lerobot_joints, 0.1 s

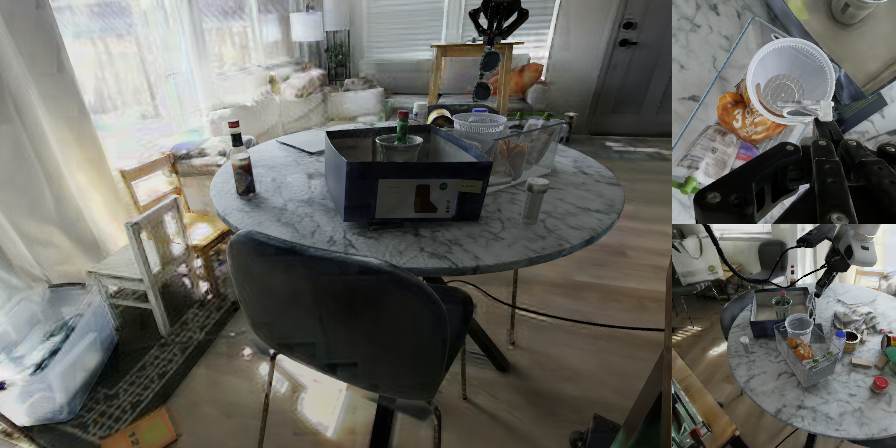R joints -33 31 -5 -73 21 88 40, 572 -305 286, -2 42 -91, 99 16 5, 4. Camera 258 610 336, 58 -66 -47, -77 -64 -5
{"j1.pos": -32.7, "j2.pos": 30.8, "j3.pos": -4.5, "j4.pos": -73.1, "j5.pos": 21.3, "j6.pos": 88.5, "j7.pos": 40.4, "grip.pos": 4}

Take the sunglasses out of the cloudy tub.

{"j1.pos": -32.5, "j2.pos": 32.6, "j3.pos": -4.7, "j4.pos": -70.0, "j5.pos": 20.1, "j6.pos": 85.6, "j7.pos": 41.8, "grip.pos": 0}
